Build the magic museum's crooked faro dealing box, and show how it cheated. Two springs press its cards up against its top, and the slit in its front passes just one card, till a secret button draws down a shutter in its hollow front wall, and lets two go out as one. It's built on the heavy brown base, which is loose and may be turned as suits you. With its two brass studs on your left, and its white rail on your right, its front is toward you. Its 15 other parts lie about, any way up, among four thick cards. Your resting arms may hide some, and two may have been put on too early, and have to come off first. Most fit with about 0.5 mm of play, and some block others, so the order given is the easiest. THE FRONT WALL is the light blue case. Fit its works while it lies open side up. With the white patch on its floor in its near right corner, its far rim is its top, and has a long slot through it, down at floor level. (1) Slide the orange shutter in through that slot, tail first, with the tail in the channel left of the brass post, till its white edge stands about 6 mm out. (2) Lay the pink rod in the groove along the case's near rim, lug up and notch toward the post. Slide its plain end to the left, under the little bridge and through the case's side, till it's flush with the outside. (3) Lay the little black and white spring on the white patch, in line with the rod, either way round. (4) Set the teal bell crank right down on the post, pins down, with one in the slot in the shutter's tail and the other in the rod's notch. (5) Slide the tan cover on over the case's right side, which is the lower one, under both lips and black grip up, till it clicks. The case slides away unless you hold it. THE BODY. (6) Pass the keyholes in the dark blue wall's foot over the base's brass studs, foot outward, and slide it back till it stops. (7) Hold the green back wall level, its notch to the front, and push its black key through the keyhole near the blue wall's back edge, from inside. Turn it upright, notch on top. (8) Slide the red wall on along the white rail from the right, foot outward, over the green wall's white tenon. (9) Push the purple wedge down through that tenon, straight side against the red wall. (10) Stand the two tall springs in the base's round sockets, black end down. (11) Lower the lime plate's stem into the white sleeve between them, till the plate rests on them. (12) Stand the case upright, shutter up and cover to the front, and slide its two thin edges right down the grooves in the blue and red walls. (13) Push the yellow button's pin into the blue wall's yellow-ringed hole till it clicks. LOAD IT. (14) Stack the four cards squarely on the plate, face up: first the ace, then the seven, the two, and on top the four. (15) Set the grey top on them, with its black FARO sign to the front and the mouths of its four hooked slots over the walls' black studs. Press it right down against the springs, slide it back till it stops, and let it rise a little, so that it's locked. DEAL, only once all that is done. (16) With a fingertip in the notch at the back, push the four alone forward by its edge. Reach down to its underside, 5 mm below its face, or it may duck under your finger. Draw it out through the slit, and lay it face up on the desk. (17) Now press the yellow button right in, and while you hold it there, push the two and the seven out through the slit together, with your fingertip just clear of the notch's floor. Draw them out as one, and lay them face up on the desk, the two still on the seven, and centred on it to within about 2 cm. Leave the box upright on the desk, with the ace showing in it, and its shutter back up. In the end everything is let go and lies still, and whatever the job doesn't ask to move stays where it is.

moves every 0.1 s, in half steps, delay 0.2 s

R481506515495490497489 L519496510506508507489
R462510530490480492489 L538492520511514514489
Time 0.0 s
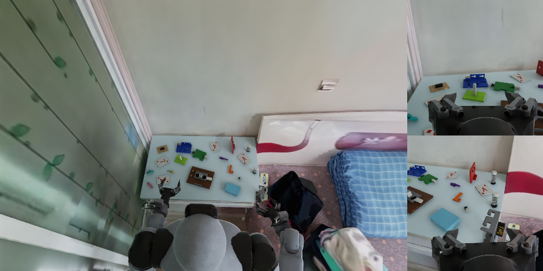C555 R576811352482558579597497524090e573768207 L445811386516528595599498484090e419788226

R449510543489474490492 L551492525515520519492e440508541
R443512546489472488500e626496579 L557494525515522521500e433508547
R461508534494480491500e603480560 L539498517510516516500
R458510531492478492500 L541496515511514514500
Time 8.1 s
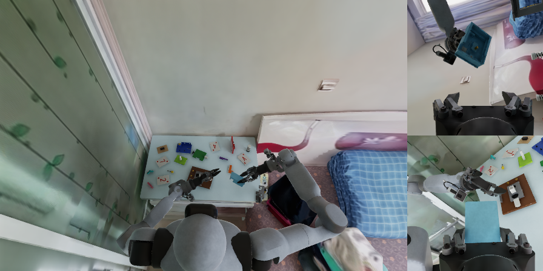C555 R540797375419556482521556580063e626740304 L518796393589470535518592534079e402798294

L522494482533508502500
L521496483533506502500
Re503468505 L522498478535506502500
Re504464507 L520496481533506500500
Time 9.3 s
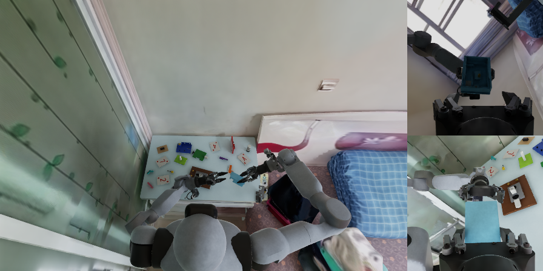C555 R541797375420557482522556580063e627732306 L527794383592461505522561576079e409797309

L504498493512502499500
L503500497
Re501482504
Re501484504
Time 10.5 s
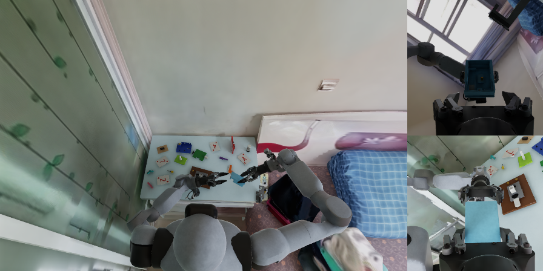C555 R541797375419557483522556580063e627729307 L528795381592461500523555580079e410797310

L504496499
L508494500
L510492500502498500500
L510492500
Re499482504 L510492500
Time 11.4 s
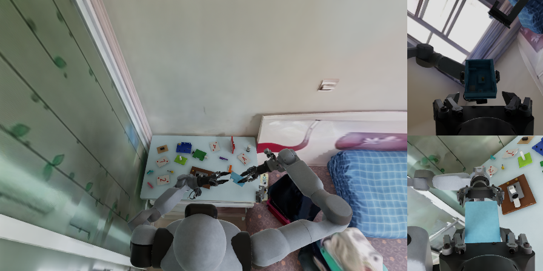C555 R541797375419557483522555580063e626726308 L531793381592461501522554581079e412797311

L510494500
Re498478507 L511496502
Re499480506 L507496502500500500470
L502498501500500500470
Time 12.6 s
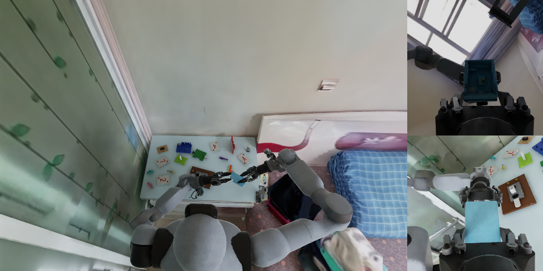C555 R541797375419557482522556580063e626724309 L534792381592461501523554581063e413797311

R500500500500500500514
R500500500500500500513
R500500500500500500510
hold
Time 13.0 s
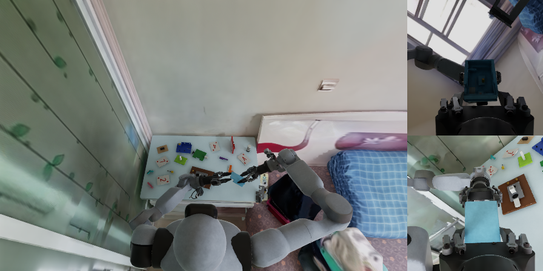C555 R541797375419557483522556580073e626724309 L534792381592461501523554581063e413797311

hold
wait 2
R515490503
R530478505
R544472510
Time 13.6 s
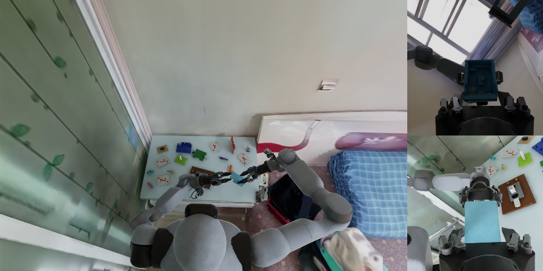C555 R541796375419556482521556580075e626723308 L534792381592461501523554581063e413797311

R548472511
R552482527504500491500 L499506502491502504490
R554492538506498484500 L497514505480506511490
R519518545509496477500e483472539 L495518505476508512490
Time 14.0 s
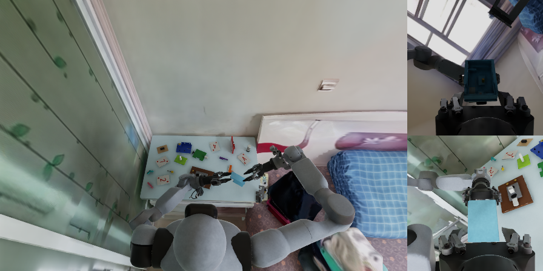C555 R551791378421559482522554581075e626721309 L534792382592462501522557579063e412797311

R490546544510494473500e477472549 L497516503476508512490
R480546527507492478500 L499514502480506511490
R482548527509494477500 L497514503481506509490
R481554533510494473500 L497516503478508511490
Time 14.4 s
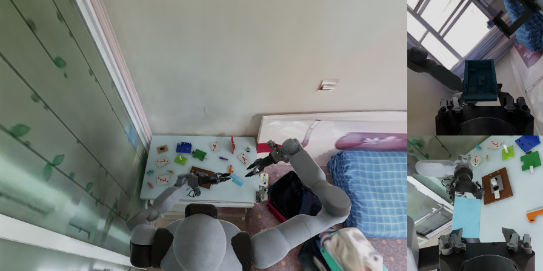C555 R552799387434574485529543586075e622717317 L533796383596471502520573566063e408795311

R476544528507492478500e470480548 L497516505480506511490
R478544530507492478500e465478552 L497512505480506509490
R484554535508492473500 L497516503476506512490
R482548529507492478500 L495514505480504511490
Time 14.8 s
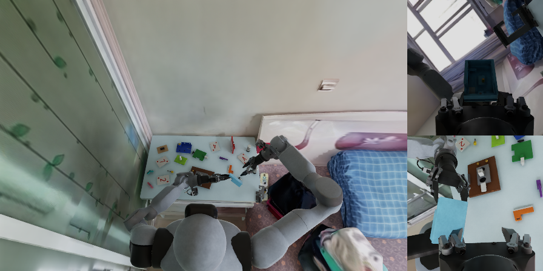C555 R548808394447584487531534589075e617715325 L532800384598478502518582554063e406794312

R480548529507492478500 L495510505480504509490e480480519
R483558533508494473500 L496512507476506512490e477474526
R478550528505492476500e449488553 L498518500480508513490
R482550527505492476500e441486555 L498514500480506509490
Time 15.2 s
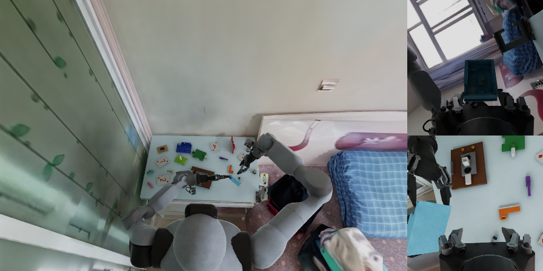C555 R544818401464593490531522592075e608713335 L531803386599487502512592538063e404792314

R487552538508492473500 L497518503476504512490
R485546530505492476500 L495516505480502511490e476468530
R485550530505494476500 L496510507481502509490e472460538
R484556537506494474500 L496522501479506515490
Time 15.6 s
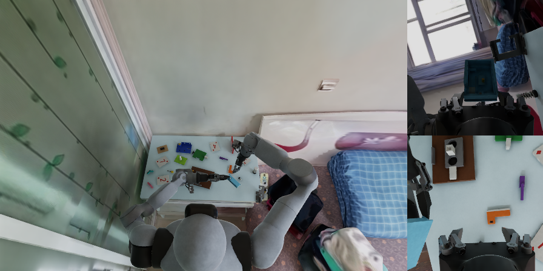C555 R540828408481598493529513595075e596713346 L530806387600493501506597522063e401789317

R482550529505492476500e417498547 L498518500480504511490
R482550529505492476500e410496544 L495516505476502512490
R490550537506492472500 L495522505469502516490e478458538
R493532520505496485500 L493524506469502518490e474446547
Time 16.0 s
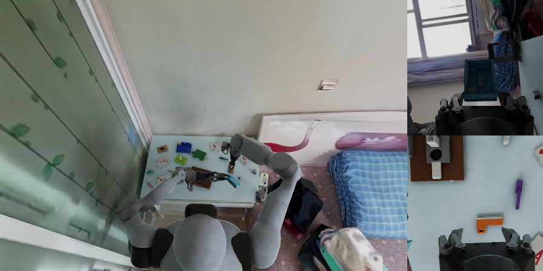C555 R537838415499600496525504597075e582715355 L530810388600503499498600505063e398783322

R501514504 L495528503470502520490
R508502500e484484504 L494528501468500520490
Re477478506 L495524503467498518490
R505498503 L495524505469496518490e491458533
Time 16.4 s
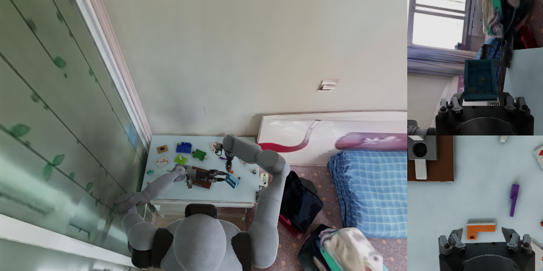C555 R535842417505600498524501597075e573715359 L528816390599517497483596477063e394774330

L495524505469496518490e494456536
L493528504470496520490
Re479484505 L493526506470494520490
Re475480506 L493526506470494520490
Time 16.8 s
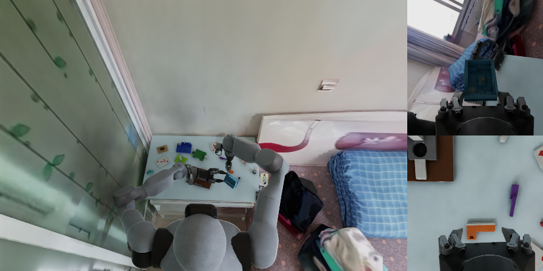C555 R536842417506600498524500597075e571713359 L527820391596527497474586457063e394769334

R503496505 L493522506471492517490
L496524507471490517490
L495524505472490519490
Re478484503 L498522507472488519490
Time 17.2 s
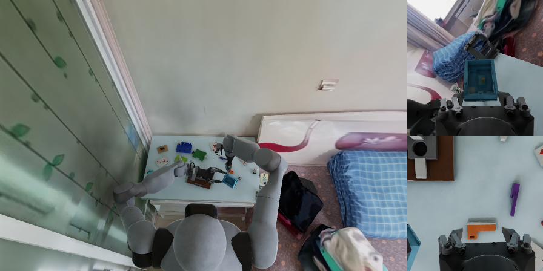C555 R536842417506600498524500597075e568711359 L526826393592539495467570436063e394765338

Re474484504 L496522507471488517490
L497522503473488517490
L496524507474486519490
L496522507474484519490
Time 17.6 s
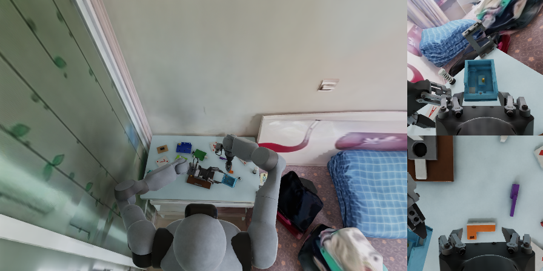C555 R536842417506600498524500597075e567709360 L524831394586550495466549420063e396763341

L498522507474484519490
Re480490503 L496522507474484519490
Re480488503 L496520509475486516490
L498512507486492510490e515508505
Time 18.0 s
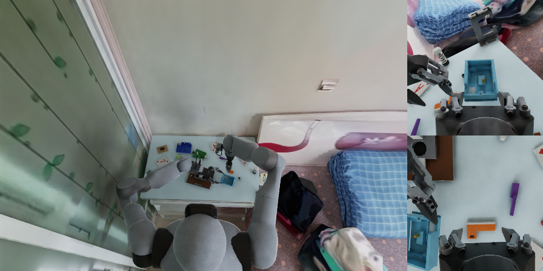C555 R536842417505600498524500597075e566709360 L523837395578562493472524407063e399763343

L497512505488492509490e513508503
L499512504484490510490
L501512504486490510490
L499506506491492506490
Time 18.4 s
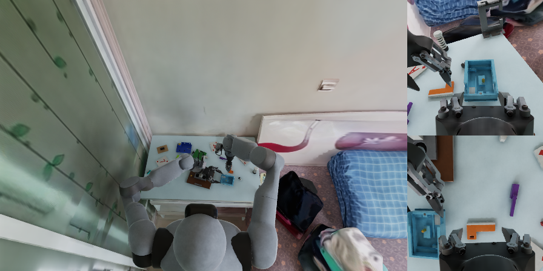C555 R536842417506600498524500597075e564708360 L522840396574567491477512403063e402763345

L499508504489494507490
Re484494502 L497510505488492509490
Re484492502 L499508506490492509490
L499506502493496504490
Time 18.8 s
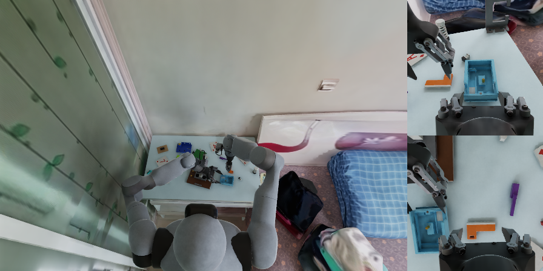C555 R535842417505600498524500597075e564707360 L522841397571570490482504402063e404763346

hold
hold
hold
hold
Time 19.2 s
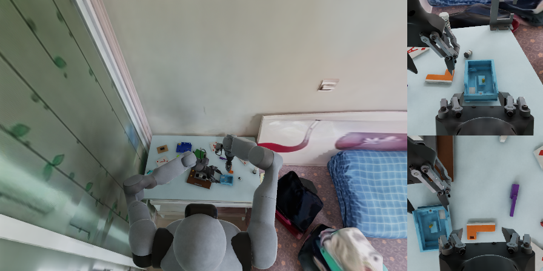C555 R536842417506600499524500597075e563706360 L521842397569571489484500401063e405763347

hold
hold
hold
hold
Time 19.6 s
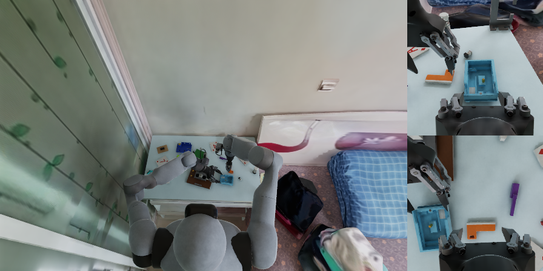C555 R536842417506600498524500597075e562707360 L521842397570571489484500401063e405763347

hold
R500506500 L501502498
R498510499 L501504498
R497514497 L501506498
R499516496 L501508498502500500490
R500516498 L500510498
R500516498 L499510496
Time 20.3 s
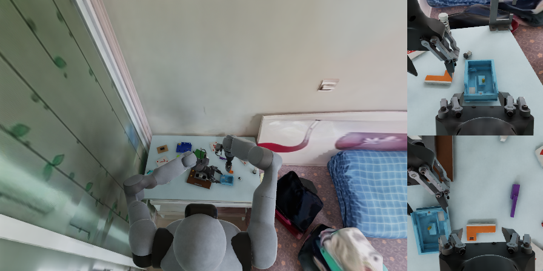C555 R536844418506600499524500597075e562708361 L522843397570571489484501401063e406763347

R499516496 L500508498
R499516496 L500508500
R500514498 L500508500
R500514498 L500508498
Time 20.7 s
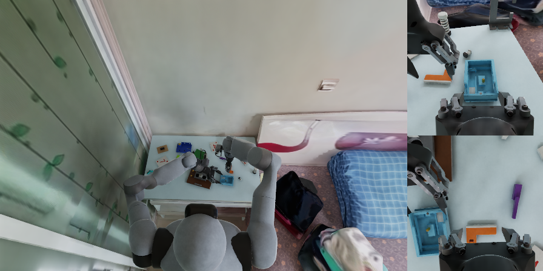C555 R535846417506600499524500597075e562709361 L522843397570571489484501401063e406763346

R501514498 L498510499
R501512498498500500472 L500508498
R500506498498500500472 L500506500
R500502498498500500481
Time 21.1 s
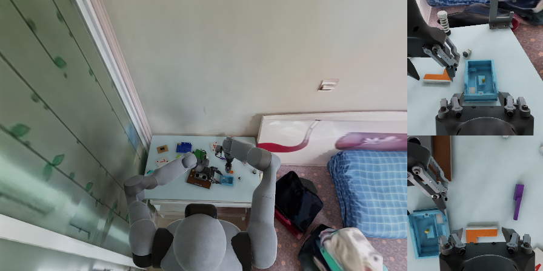C555 R535848417505600498524500597066e561711361 L522844397570571489484501401063e406764346

R501504496498500500488 L498504500
R501504498500500498488 L498504499
R501504498500500498488 L498504499
hold
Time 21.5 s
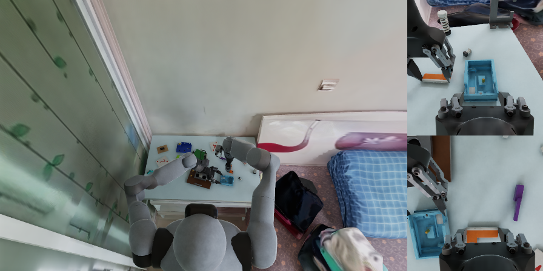C555 R535848417505600498524501597059e561711361 L522844397570571489484501401063e406764346

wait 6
R501476496500496500490
R501448496500492500490
R499434496500478502490
R499440494500466502490
